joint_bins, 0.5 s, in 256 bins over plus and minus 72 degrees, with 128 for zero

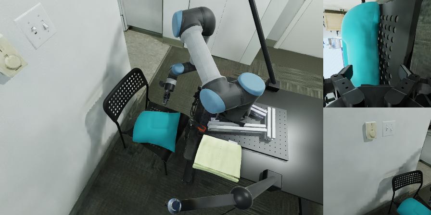R joints -229 -16 97 -113 -57 -72, 425 -78 -236, -7 90 -43, 3 -43 -90, 85. Camera 177 589 849, 20 -49 -85, -93 -38 0

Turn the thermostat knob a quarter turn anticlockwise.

129 111 142 121 126 134 254
